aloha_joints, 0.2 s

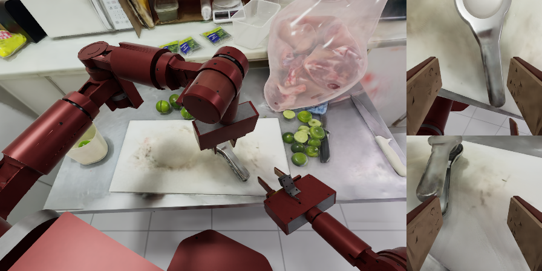R joints 113 -91 -110 -106 35 63 -32, 410 -11 74, 53 71 -47, 80 -61 0, 49. L joints -10 88 -5 -96 -86 99 -139, 424 135 136, 6 6 -100, 71 -70 0, 47. Base. Head 25 58. Camera 173 34 611, 46 30 -84, 42 -90 -9
[-0.182, 1.535, -0.091, -1.680, -1.505, 1.724, -2.429, 0.64, 1.979, -1.589, -1.913, -1.845, 0.611, 1.100, -0.550, 0.66, 0.000, 0.000, 0.000, 0.442, 1.012]

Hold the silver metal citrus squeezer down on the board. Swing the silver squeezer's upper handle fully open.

[-0.190, 1.655, -0.069, -1.579, -1.501, 1.716, -2.578, 0.65, 1.932, -1.576, -1.978, -1.809, 0.644, 0.982, -0.600, 0.65, 0.000, 0.000, -0.001, 0.440, 1.011]
